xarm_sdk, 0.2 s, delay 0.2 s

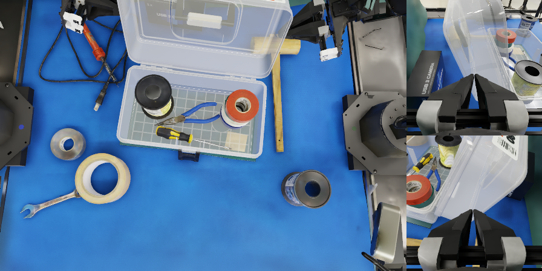R 187 -190 147, -10 90 -42, 98 16 10, 0. L 225 145 152, -21 -95 -21, -98 20 8, 0. Camera -136 3 669, 19 -5 -98, 1 -100 5
right.set_servo_cartesian([186.6, -190.2, 146.8, 167.0, -64.6, 110.9])
right.set_gripper_position(0)
left.set_servo_cartesian([225.4, 144.8, 152.4, 158.4, -76.8, -80.5])
left.set_gripper_position(0)

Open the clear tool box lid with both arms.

right.set_servo_cartesian([195.1, -183.5, 141.8, 165.2, -65.1, 111.3])
right.set_gripper_position(4)
left.set_servo_cartesian([229.0, 134.3, 145.3, 159.8, -77.4, -82.1])
left.set_gripper_position(2)
